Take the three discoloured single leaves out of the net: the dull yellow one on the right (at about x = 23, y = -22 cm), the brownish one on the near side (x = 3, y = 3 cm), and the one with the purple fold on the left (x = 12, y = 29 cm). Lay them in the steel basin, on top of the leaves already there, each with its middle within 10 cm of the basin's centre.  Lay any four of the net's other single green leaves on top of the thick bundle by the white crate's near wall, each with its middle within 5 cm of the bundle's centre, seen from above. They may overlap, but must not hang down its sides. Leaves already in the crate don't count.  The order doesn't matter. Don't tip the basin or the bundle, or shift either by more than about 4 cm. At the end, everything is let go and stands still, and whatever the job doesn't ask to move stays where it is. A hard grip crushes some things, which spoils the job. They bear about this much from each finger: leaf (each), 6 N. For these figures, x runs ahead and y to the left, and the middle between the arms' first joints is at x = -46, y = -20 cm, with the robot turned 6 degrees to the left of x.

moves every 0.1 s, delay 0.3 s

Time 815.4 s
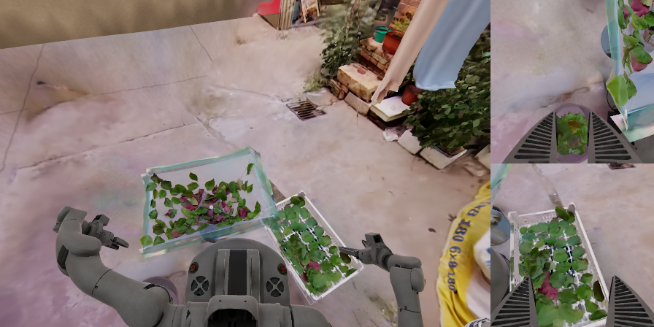C550 R628785358484582555597503523119e610735240 L344803367519598507598481510050e378679318

L530469548503503508500
L539479548504504508500
L542488547504504509500
L544503542503504509500
L544515539502504510500
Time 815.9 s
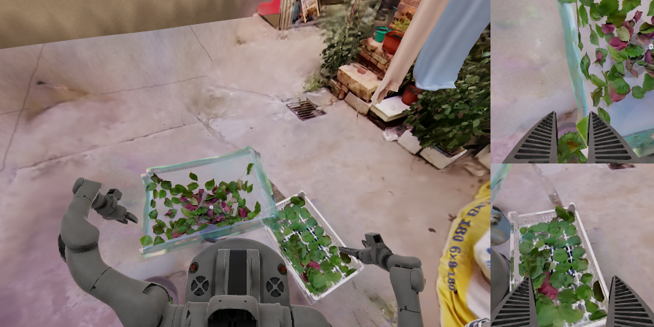C550 R628785358484582555597503523119e610735240 L360787394506599516600493505050e383669321

L542530533501504511500
L542538533502504511500
L538547528502505511500
L534552525502505511500e530524530
L527551519502504509500
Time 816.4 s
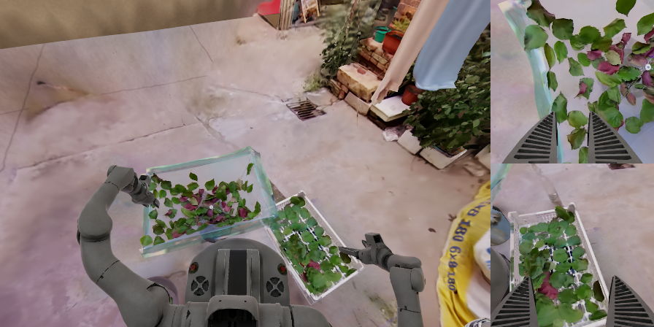C550 R628785358484582555597503523119e610735240 L381797415489597523599511499050e392671330

L520546515502504509500
L512540508501503508500
L508534505501503506500
L503527502502503505500
L499522501502503505500
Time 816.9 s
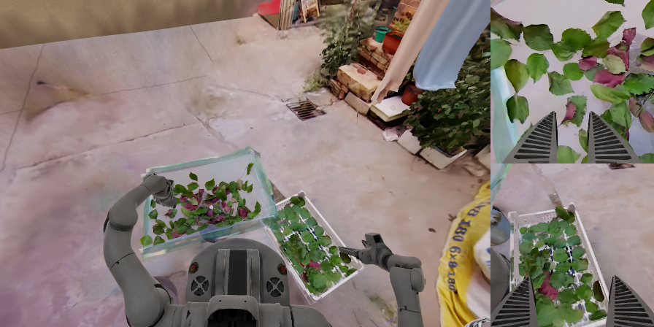C550 R628785358484582555597503523119e610735240 L390819424476593528596527494050e402681340

L499513499500502503500
L499506498
L498502499
L499502498
L499501498
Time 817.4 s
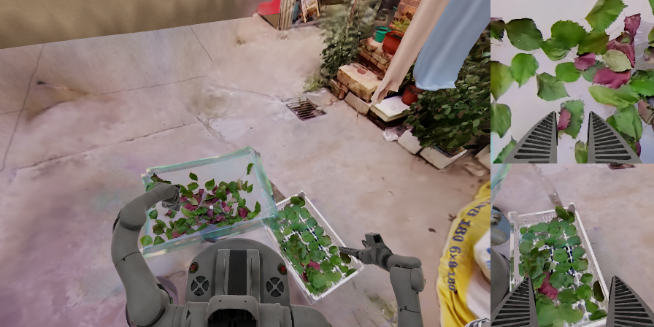C550 R628785358484582555597503523119e610735240 L391826425472591531595532492050e405686343

L499501498
L499501498
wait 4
L498508499
L496515499
L495518501
L495518502
L496516502
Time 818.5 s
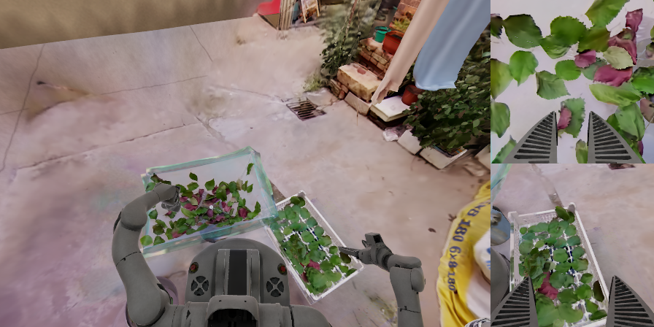C550 R628785358484582555597503523119e610735240 L390829424472591530594532492050e406688343

L496514502
L497512502
L497511501
L498508502
L499505502
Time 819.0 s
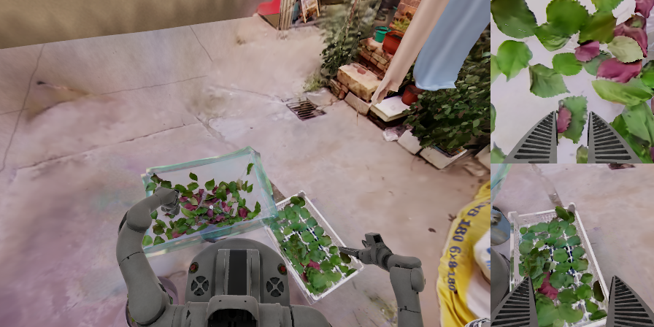C550 R628785358484582555597503523119e610735240 L387837423472591529594532492050e408694344

L500501503501500500493
L500500503501500500493
L501498504501500500490
L501497503501500499494
L502497503501500499491
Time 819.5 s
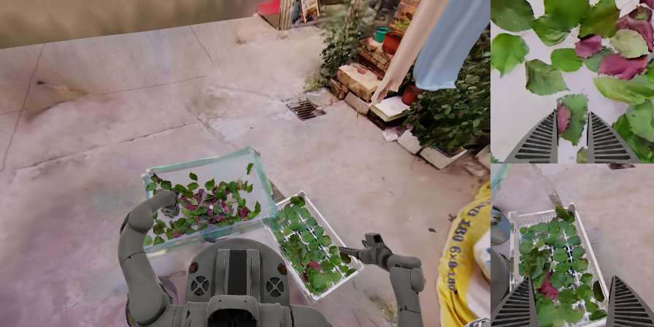C550 R628785358484582555597503523119e610735240 L386839423472591530594532492042e408696344

L502496504501500500494
L502496504501500500490
L501497504501500500493
L501497504
L501497504
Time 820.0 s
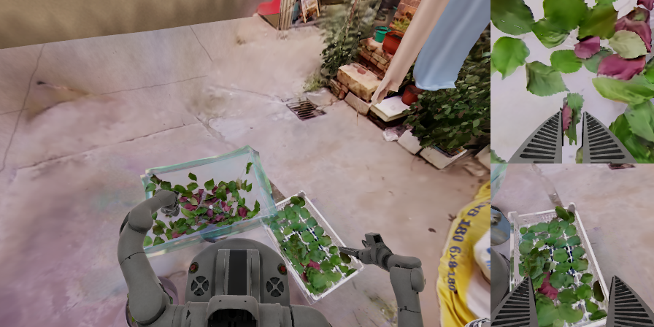C550 R628785358484582555597503523119e610735240 L387839423472591530594532491028e408696344

L501496504
L502496503
L502493502
L503491502
L505484502
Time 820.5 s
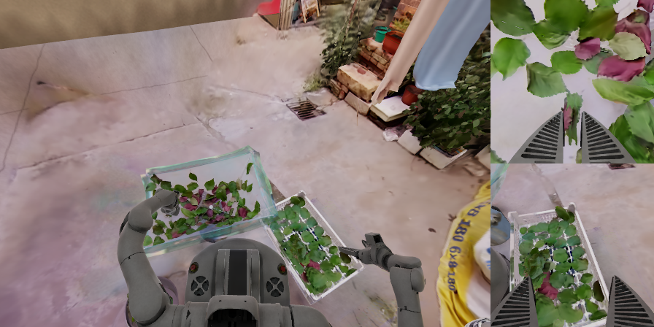C550 R628785358484582555597503523119e610735240 L387838424472591530594532491027e408694344

L506480500
L507476501
L507474501
L505483501
L502493501
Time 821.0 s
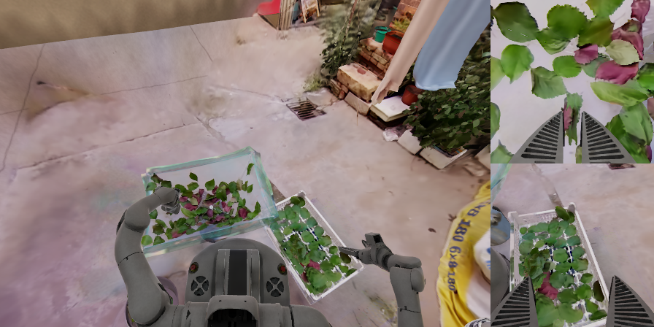C550 R628785358484582555597503523119e610735240 L389831424472591530594532491027e407690344

hold
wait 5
L504489495498501498500
L507478490495502497500
L509469480494502496500
L510465472495502496500
